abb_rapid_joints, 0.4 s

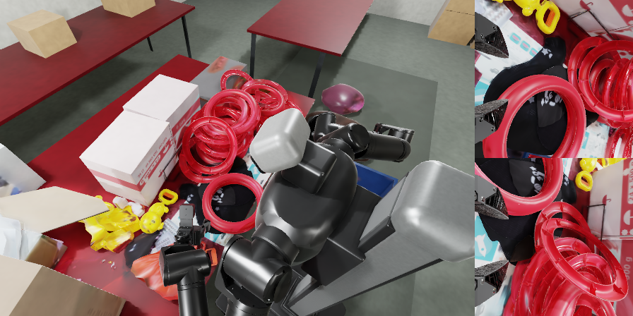R joints 54 -45 -34 -145 -47 42 8, 331 -302 170, 67 31 -67, 43 -90 1, 59. L joints 17 46 -3 -147 24 62 -26, 337 132 155, 41 -58 -71, -82 -58 0, 59. Camera -45 357 1104, 38 -49 -79, -79 -61 0
T_ROB_R: MoveAbsJ [53.6,-44.8,-34.1,-144.9,-46.5,42.1,7.9], vmax, fine, tool0;
T_ROB_R: g_MoveTo 58.8;
T_ROB_L: MoveAbsJ [16.7,46.4,-2.8,-146.6,24.2,62.4,-26.4], vmax, fine, tool0;
T_ROB_L: g_MoveTo 58.5;

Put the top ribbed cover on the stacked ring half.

T_ROB_R: MoveAbsJ [55.4,-44.2,-36.9,-144.5,-46.3,41.4,10.0], vmax, fine, tool0;
T_ROB_R: g_MoveTo 59.1;
T_ROB_L: g_MoveTo 59.3;
